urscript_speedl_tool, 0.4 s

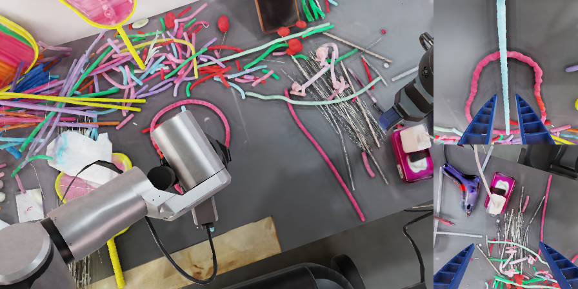R 328 824 198, 6 99 -8, -82 1 -57, 101. L -41 975 125, -3 99 10, -97 0 -24, 28. Camera 1002, 0 99 16, 100 0 0

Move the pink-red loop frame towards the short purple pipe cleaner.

speedl(in_tool([0.000, 0.000, 0.000, 0.00, 0.00, 0.00]), a=5) # right
rq_move(0) # right
speedl(in_tool([0.001, -0.001, 0.014, 0.00, 0.00, 0.00]), a=5) # left
rq_move(185) # left
